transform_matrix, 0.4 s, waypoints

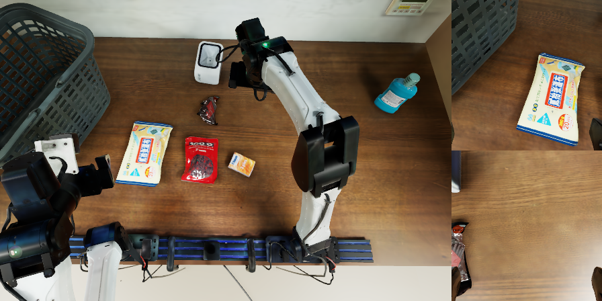R 452 -111 160, 38 -3 -92, -12 -99 -2, 90. L 167 280 256, 73 14 -67, 19 -98 1, 95. Camera -29 -26 843, 37 -1 -93, 1 -100 1
right matrix: 0.917 -0.116 0.382 0.452 -0.113 -0.993 -0.030 -0.111 0.382 -0.016 -0.924 0.160; gripper: 0.090
left matrix: 0.657 0.189 0.730 0.167 0.132 -0.982 0.136 0.280 0.742 0.007 -0.670 0.256; gripper: 0.095

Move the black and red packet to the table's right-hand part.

right matrix: 0.942 -0.037 0.333 0.428 -0.033 -0.999 -0.018 -0.013 0.334 0.006 -0.943 0.099
left matrix: 0.656 0.188 0.731 0.167 0.131 -0.982 0.135 0.280 0.743 0.007 -0.669 0.256; gripper: 0.096
